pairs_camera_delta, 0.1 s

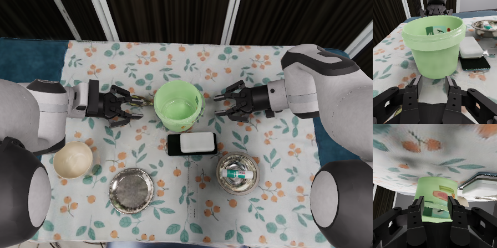R 108 -59 842, -91 14 39, 5 97 -25, 38. L -156 -48 835, 89 7 45, 5 97 -25, 38. Camera 834, 1 -36 -93

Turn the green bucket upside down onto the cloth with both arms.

R: position x=-13 y=+3 z=+10 rotation rx=+0.2 ry=+0.2 rz=+0.0 grip=+1 | L: position x=+13 y=+3 z=+11 rotation rx=+0.0 ry=-0.1 rz=+0.1 grip=-1
